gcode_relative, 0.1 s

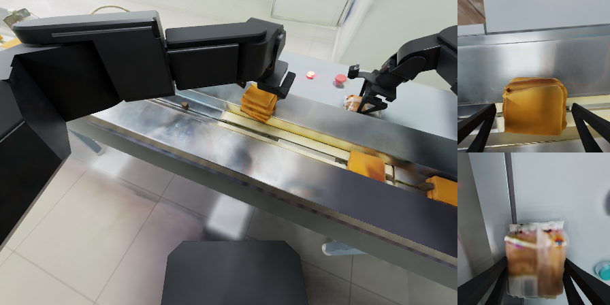R 654 -405 20, 4 11 -99, 91 -41 -1, 65. L 620 -65 111, 30 -16 -94, -47 -88 1, 99. Base. Camera 220 26 458, 51 0 -86, 0 -100 0

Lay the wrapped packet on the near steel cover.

T1 G91 G1 X0.0 Y0.0 Z0.0 A0.0 B0.0 C0.0 S63.2
T2 G91 G1 X-1.3 Y1.7 Z0.0 A0.4 B0.7 C0.3 S99.9
